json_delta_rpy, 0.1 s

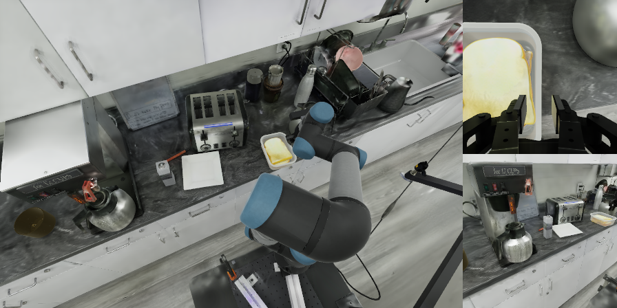R -150 -428 122, 0 -26 -97, -100 0 1, 26. Camera 282 77 989, -13 -50 -85, -97 26 0

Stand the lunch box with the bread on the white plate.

{"arm": {"position": {"x": 0.0, "y": -2.1, "z": -9.3}}}
